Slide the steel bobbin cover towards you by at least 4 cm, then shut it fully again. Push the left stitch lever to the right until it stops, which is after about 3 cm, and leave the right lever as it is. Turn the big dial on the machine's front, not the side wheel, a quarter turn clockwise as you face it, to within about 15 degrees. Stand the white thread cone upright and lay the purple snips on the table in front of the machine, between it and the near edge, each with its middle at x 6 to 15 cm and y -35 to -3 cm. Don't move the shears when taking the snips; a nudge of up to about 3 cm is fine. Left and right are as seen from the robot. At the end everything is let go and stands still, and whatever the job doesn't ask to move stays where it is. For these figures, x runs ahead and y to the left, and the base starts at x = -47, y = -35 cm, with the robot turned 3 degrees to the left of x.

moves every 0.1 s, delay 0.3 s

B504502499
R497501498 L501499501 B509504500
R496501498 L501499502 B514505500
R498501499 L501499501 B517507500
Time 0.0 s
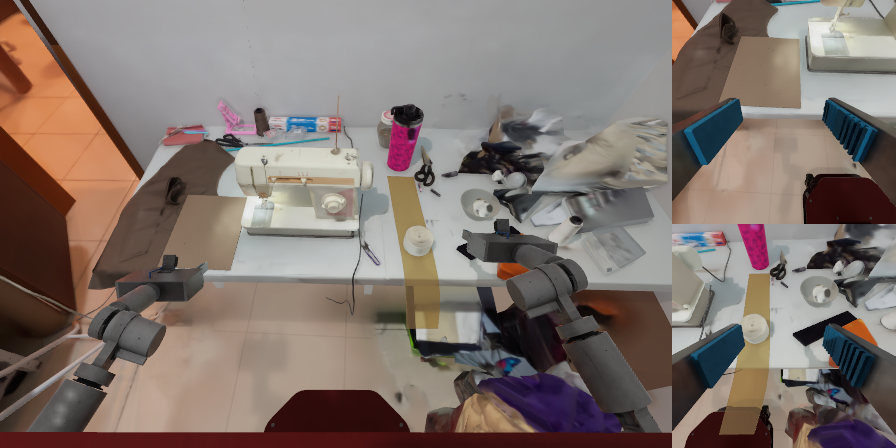C554 R593667363499569573600503498074e600626245 L407683349499570572600500501074e403628230 E500554

R498501499 B517507500
R498501499 B517508500
B517508500
B517508500
B517508500
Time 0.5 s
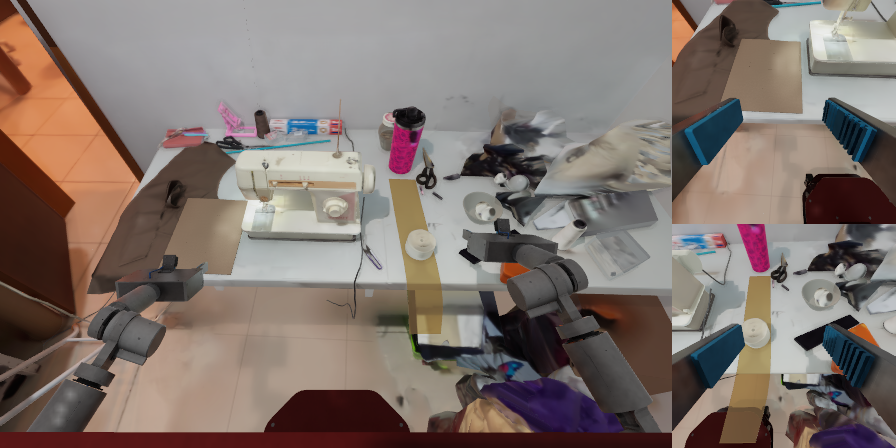C554 R592669364499569573600503498074e600628246 L407685349499570572600500501074e403630230 E500554

B517508500
B517508500
B517508500
B517507500
B517507500
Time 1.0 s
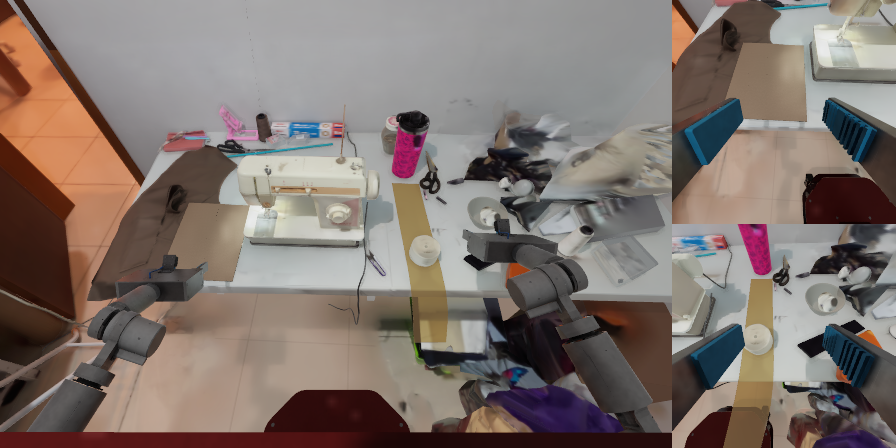C554 R588670365499569572600503498074e595629246 L402685351500570572600500500074e398631231 E500554

B517507500
B517508500
B518508500
B518508500
B518508500
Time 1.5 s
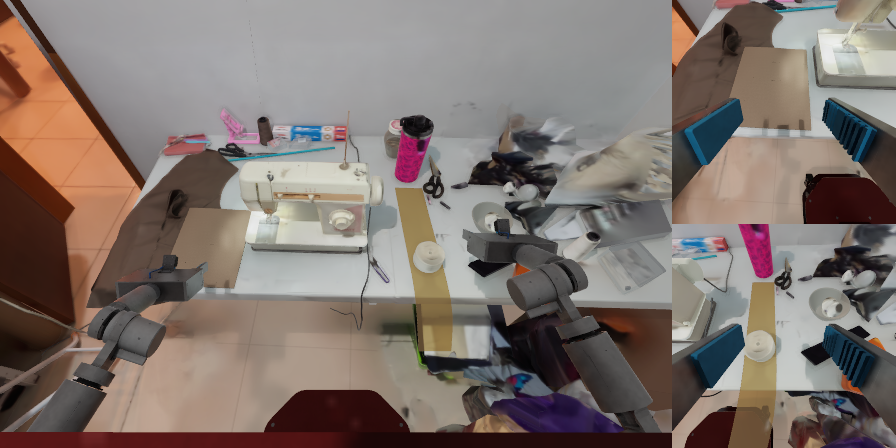C553 R594662364499569572600503497074e601620245 L408677350500570572600500500074e404623231 E500554

B517508500
B517508500
B517508500
B517508500
B517508500
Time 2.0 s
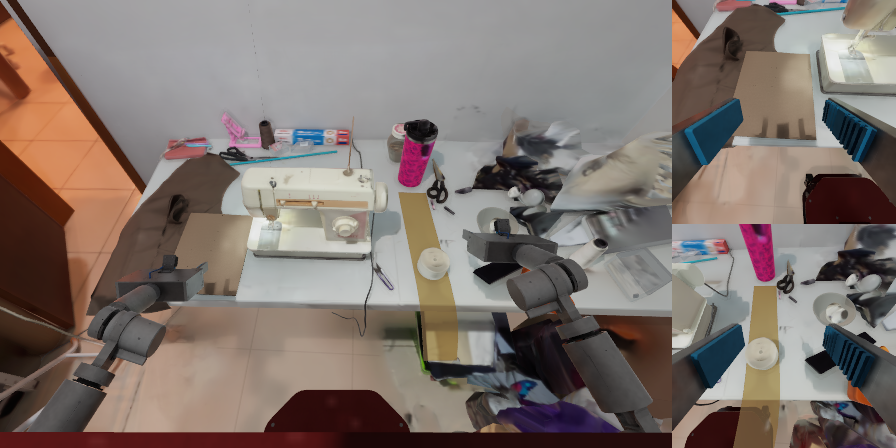C554 R592667367499569572600503498074e600625248 L407682352499570572600500501074e403628233 E500554

B517507500
B517507500
B517507500
B517508500
B517508500
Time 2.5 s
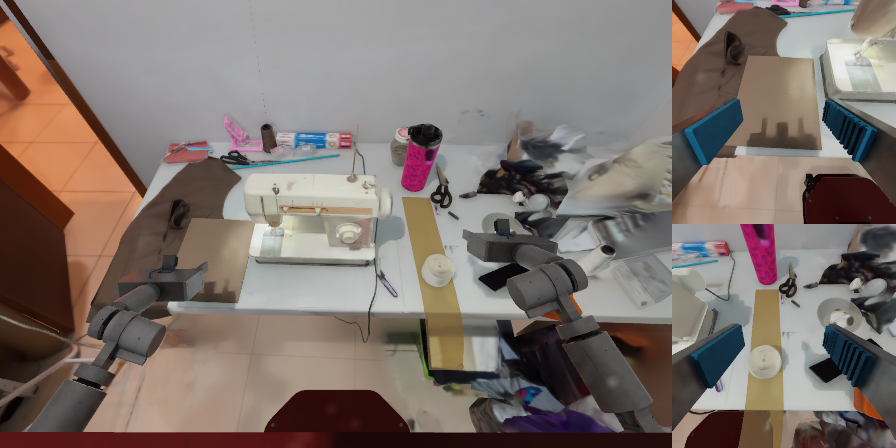C554 R590670363500569572600503497074e597628244 L404685350500570572600500500074e400631230 E500554

B517508500
B517508500
B518508500
B518508500
B518508500
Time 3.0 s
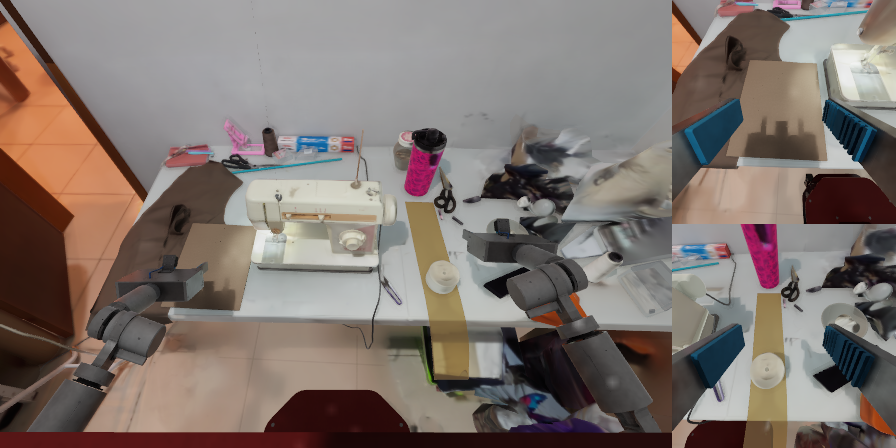C554 R593665364500569572600503497074e599624245 L408680352500570572600500499074e402626233 E500554

B517508500
B517508500
B517507500
B517507500
B517507500
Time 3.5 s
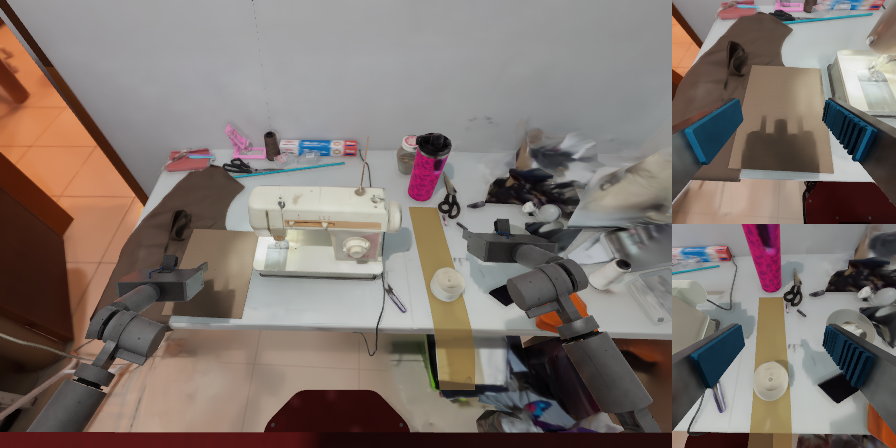C554 R592669365499569572600503498074e600627246 L407684350499570572600500501074e403630231 E500554

B517508500
B517508500
B517508500
B517508500
B517508500
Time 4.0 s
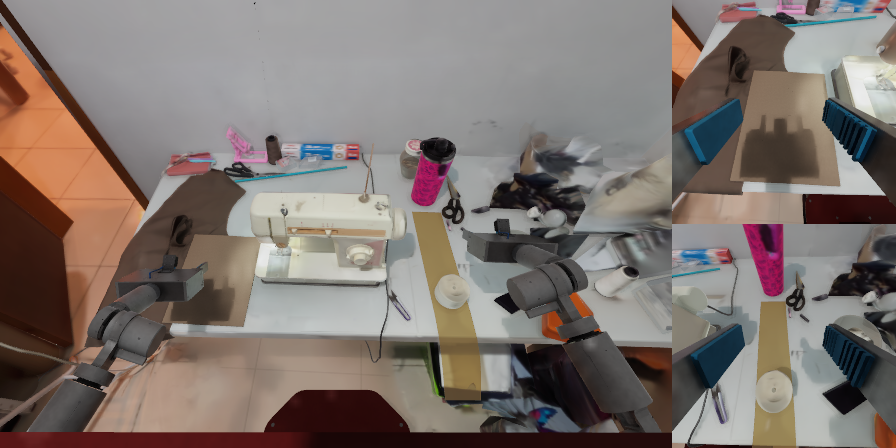C554 R591668365499569572600503498074e599626246 L405683350499570572600500501074e402629231 E500554

B517508500
B517508500
B517508500
B517507500
B517507500
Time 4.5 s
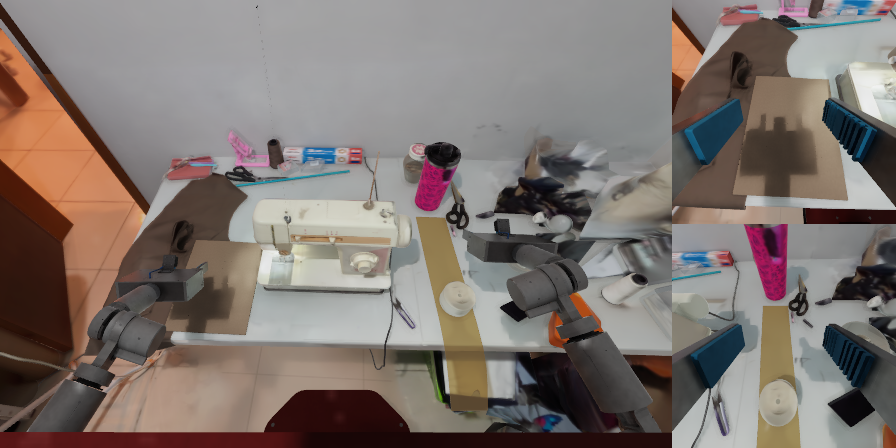C553 R591666365499569572600503498074e599624246 L406681349499570572600500501074e402627230 E500554

B517507500
B518508500
B513506500
B508504500
hold
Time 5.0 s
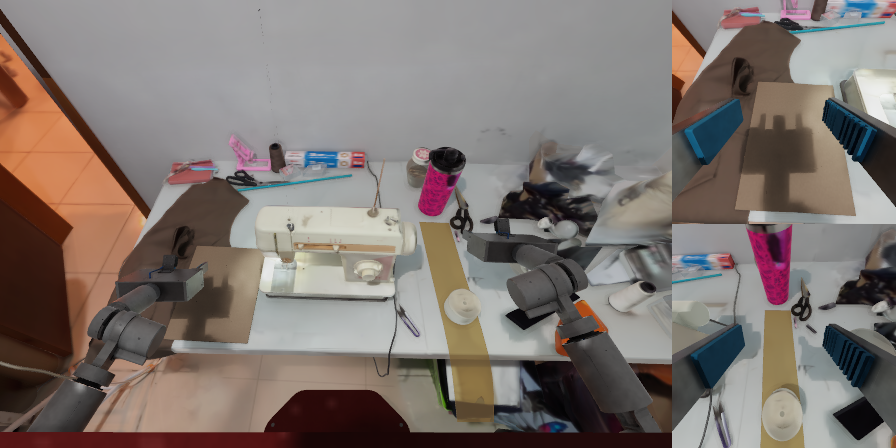C554 R590669363499569572600503498074e598627244 L404684348499570572600500501074e401630229 E500554

hold
hold
L510502498499502500493
L521505495498504500493
L534507491497506500483
L543508488497508500485
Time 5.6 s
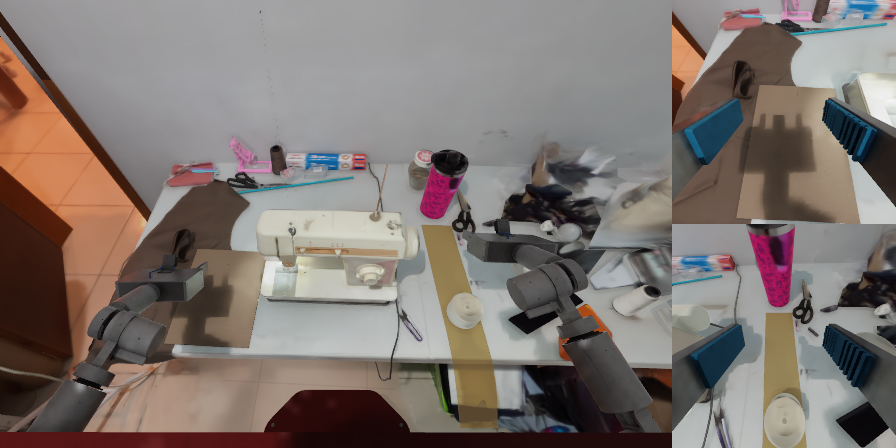C553 R593666364499569572600503498074e601624245 L409681349499570572600500501072e405627230 E500554

L547510487496509500479
L548511487495508500483
L549511490496508500478
L549512493496509500483
L548514497496507500483
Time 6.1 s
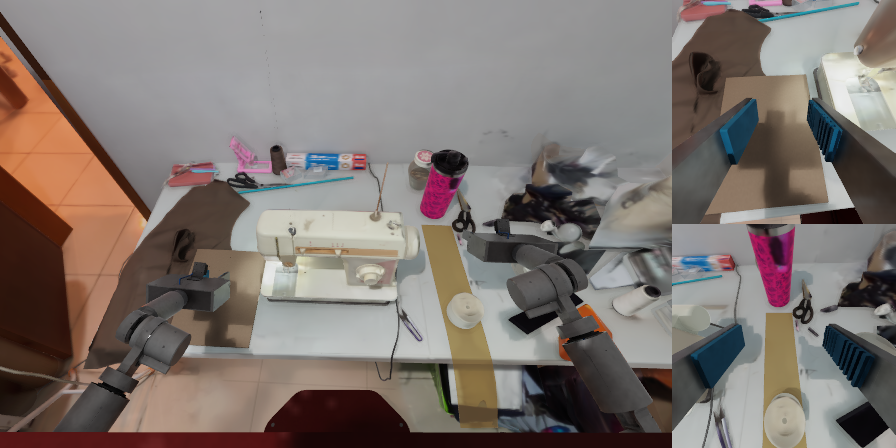C553 R593666364499569572600503498074e601624245 L428685344508574567599500488043e410627230 E500554

L548515501497504501488
L546515505498503501489
L544516507498503500492e512496525
L534512507499503500490e501497524
L523508506500503501494
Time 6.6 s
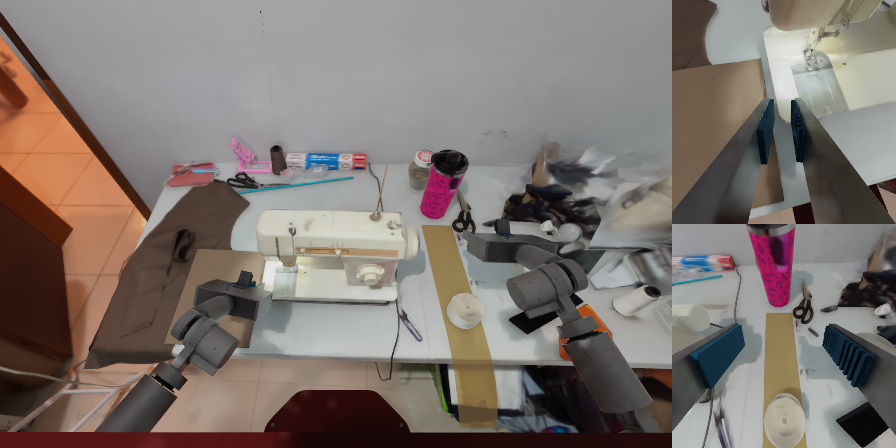C553 R593666364499569572600503498074e601624245 L453694341515579560597500476012e421627234 E500554

L512503503
L504500501
Le496500504
Le496500503
hold
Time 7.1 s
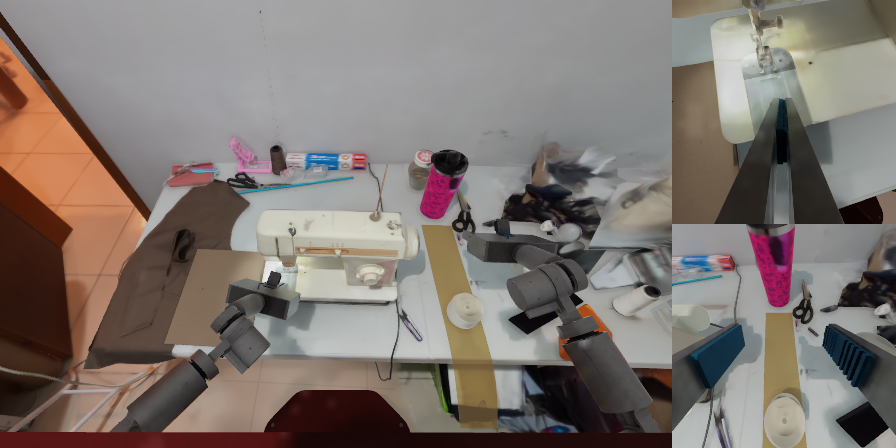C553 R593666364499569572600503498074e601624245 L467699343517580558596500472000e426626242 E500554

hold
hold
L500501501
L499503502499500501500
L499504502
L500505502e489500510
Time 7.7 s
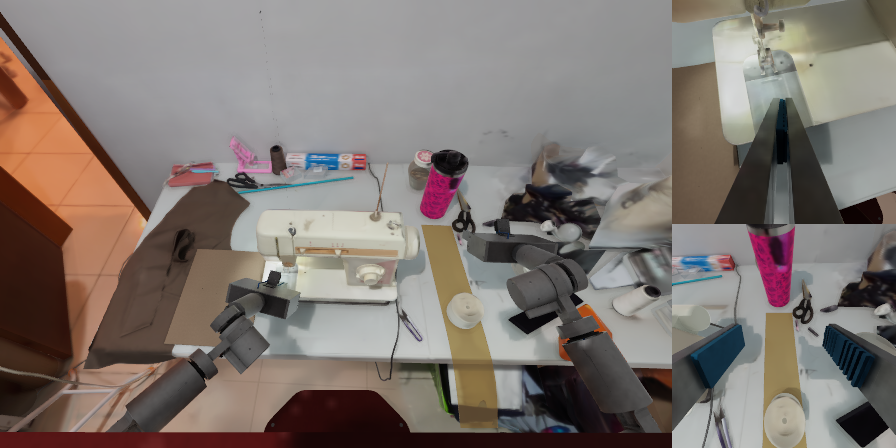C553 R593666364499569572600503498074e601624245 L467699343517580558596499473000e425626243 E500554

L500505500e486500509
L499504499
L500504497
L500505497
L500504496e491500502
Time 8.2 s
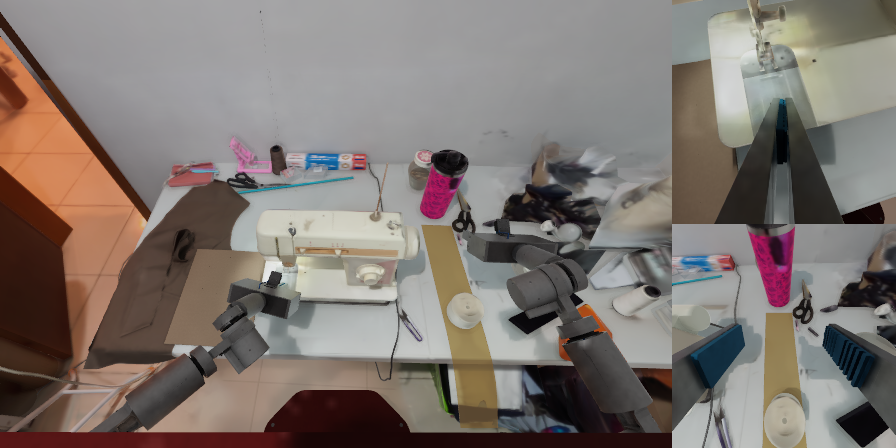C553 R593666364499569572600503498074e601624245 L467701344516580557596500473000e422625246 E500554

L499503496e489500503
L499502498
hold
hold
hold
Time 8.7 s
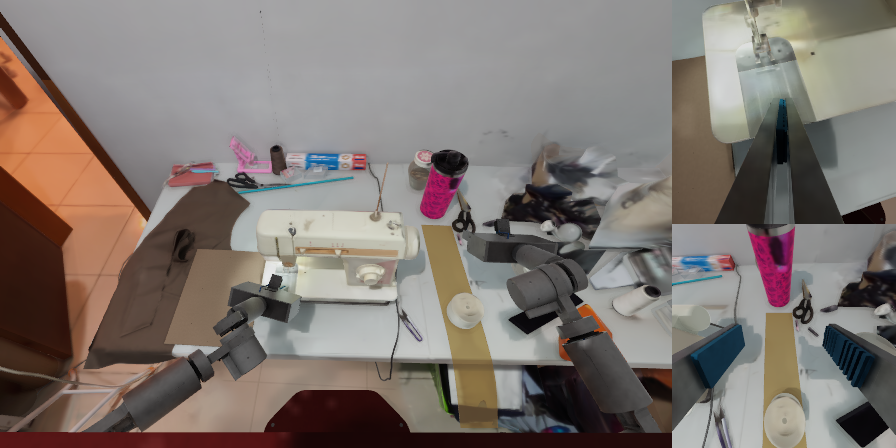C553 R593666364499569572600503498074e601624245 L467702343516580558596500473000e420626246 E500554

L499502499
L499503498
L500502499
hold
hold
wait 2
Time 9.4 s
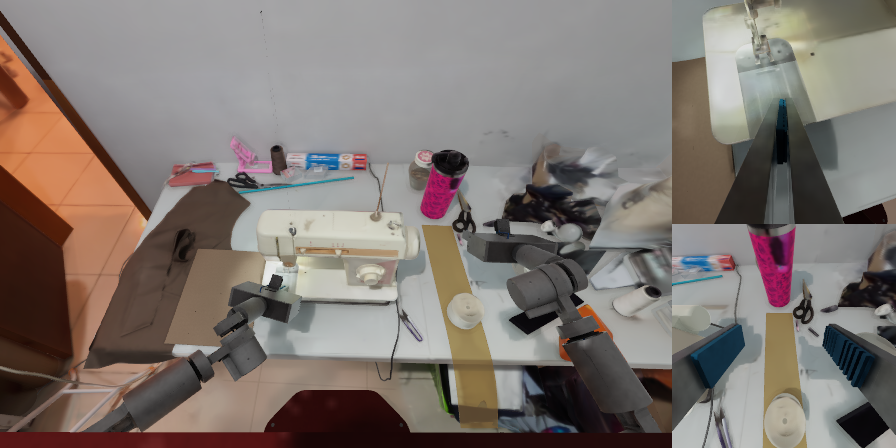C553 R593666364499569572600503498074e601624245 L467702343517580558596500472000e419626246 E500554

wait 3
L499501497
L499501495
L499502492
L499502489
L499501484
L499501480e489503488
L499502480e488502488
